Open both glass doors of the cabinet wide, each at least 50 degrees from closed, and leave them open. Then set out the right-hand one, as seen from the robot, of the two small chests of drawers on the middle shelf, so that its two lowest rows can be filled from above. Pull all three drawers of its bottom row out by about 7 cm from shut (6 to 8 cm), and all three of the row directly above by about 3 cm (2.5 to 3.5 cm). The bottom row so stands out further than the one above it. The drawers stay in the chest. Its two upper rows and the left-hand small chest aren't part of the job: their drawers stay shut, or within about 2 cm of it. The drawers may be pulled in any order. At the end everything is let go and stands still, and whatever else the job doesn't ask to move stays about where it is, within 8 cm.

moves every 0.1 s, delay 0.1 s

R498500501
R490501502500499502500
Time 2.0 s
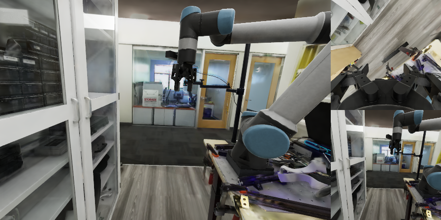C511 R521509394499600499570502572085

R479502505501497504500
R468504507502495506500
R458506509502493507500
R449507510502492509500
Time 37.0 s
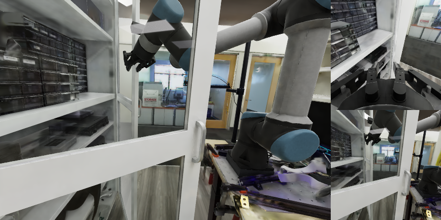C511 R463486404452547574584500554036

R472468506503520501500
R474466520502519501500
R475466531502518502500
R485479524502511501500
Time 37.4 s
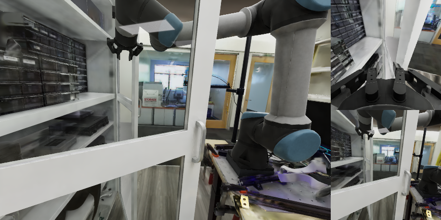C511 R453474409472544585595499532036

R492492511501505501500
R499502500
hold
hold
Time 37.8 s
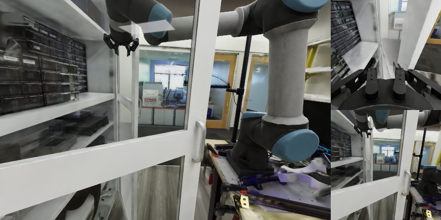C511 R450470413477542588597500525036

hold
R504501503
R509501507500499500500
R513501510
R514500510
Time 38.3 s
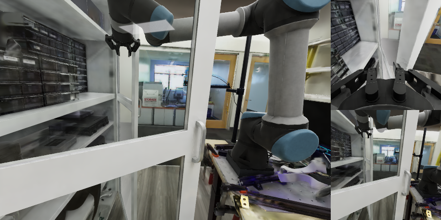C511 R452470415477542588597500525036

R510499508
R511499507
R512499508
R516499509
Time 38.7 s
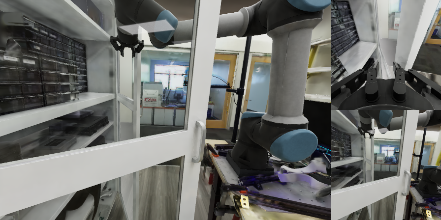C511 R457470418477542588597500526036

R516499509
R516499509500501499500
R516499509
R515499509
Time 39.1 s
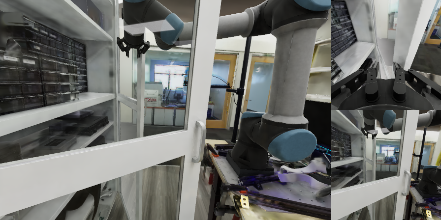C511 R462470421478542588597499525036

R516500509500501500500
R515500509
R515499510500502501500
R515499510
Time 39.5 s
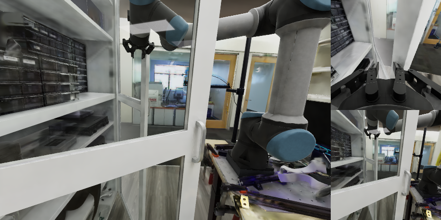C511 R466470423479542588597499524036

R515499510
R516500510
R515499510500501500500
R515499510
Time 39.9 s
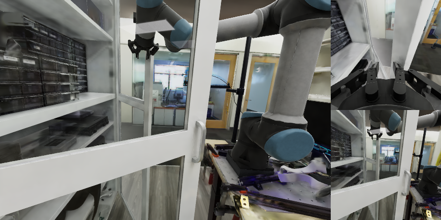C511 R471470427479542588597500523036

R514499510
R514500510500501500500
R514500511
R514500511
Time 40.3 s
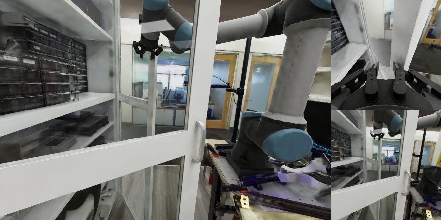C511 R476470430480542588598500522036

R515500511500501500500
R515500510
R514499511500502500500
R513499511
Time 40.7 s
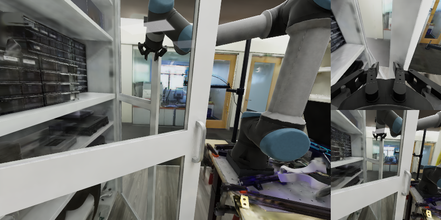C511 R481470434481542589598500521036

R513499512
R514500511
R514500512500501500500
R514500511
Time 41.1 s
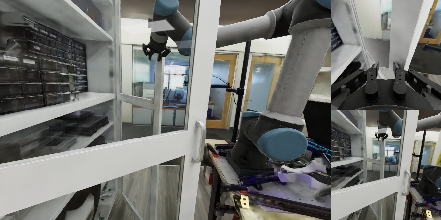C511 R486470438482542589598500519036

R513500512
R513500512500501500500
R513500512
R513500512500502500500
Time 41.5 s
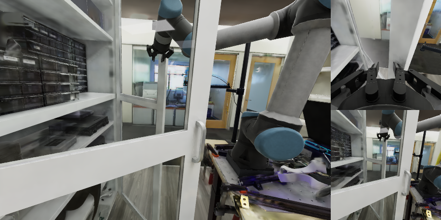C511 R490470442484542589598500518036

R513500512
R512500512
R513500512
R512499512500501500500
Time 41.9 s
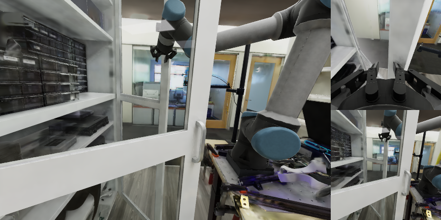C511 R494470446485542589599500517036

R512499513
R512500513
R512501513500501500500
R512500513
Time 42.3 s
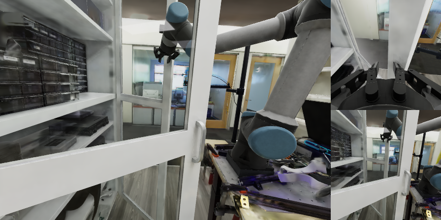C511 R499470451486542590599500516036

R512500513
R512500513500501500500
R512500513
R511500513
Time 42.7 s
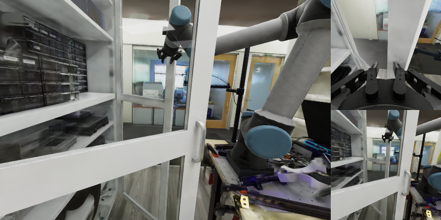C511 R502470456487542590599500514036

R511500513500501500500
R510500513
R511499514500502500500
R510500514
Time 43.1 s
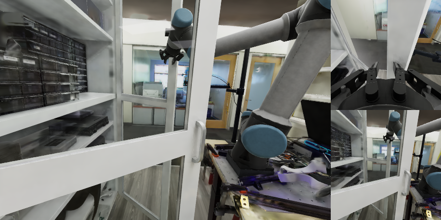C511 R506470461488542590599500513036

R510500513
R509500511
R508500509
R498486495
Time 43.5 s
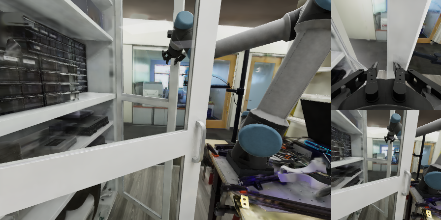C511 R509470464489542590599500512036

R490472481
R490474481
R496489492
hold
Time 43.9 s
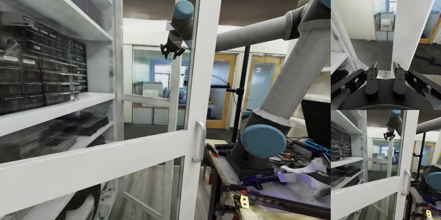C511 R506463460489542590599500512036

hold
hold
R496501499499500501500
R485505499498499505500
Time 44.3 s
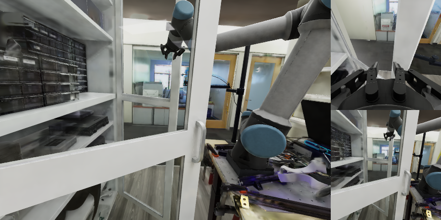C511 R506463460489542590599500512036

R469511498497496510500
R451518496495494516500
R436523491493491521500
R423528486490490525500
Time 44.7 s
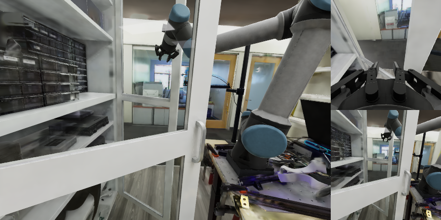C511 R491469459476544586597518518036

R414532480489487528500
R408534473486486530500
R406536465484484531500
R407537457482483531500
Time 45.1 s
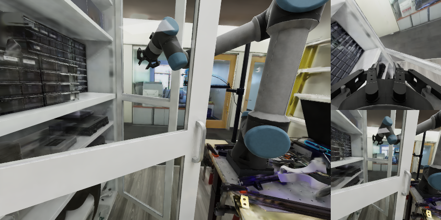C511 R463479452450543575582550527036

R412539449480481529500
R419539442479480528500
R428538436478479525500
R439537433479480523500
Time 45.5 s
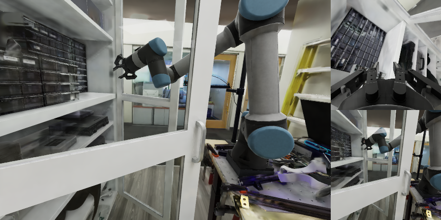C511 R432493434420535549551582526036

R451536432480480520500
R462535433481480517500
R472533437482481514500
R481529444485483510500
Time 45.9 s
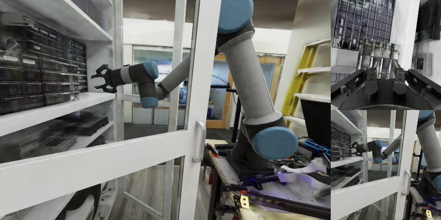C511 R415506410404521520524596512036

R489524453488486508500
R494519464491489505500
R497512477494493503500
R498506489497497501500
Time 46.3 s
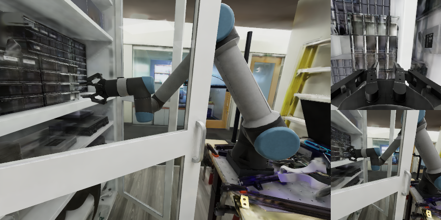C511 R411514395401513501513599501036

R499502496
hold
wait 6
R486501500
R458506500
